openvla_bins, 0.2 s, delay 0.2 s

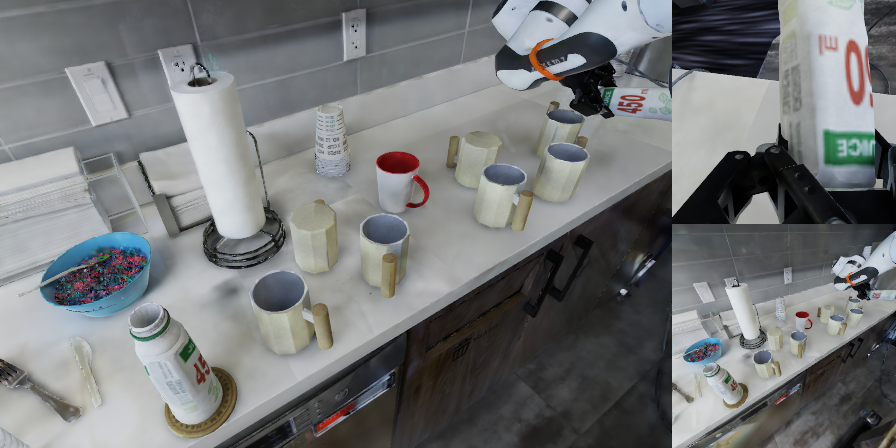R 614 -267 837, 82 50 27, -46 87 -20, 55. Camera 521, -5 -76 -65

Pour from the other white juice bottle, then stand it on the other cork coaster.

128 133 128 139 124 142 44
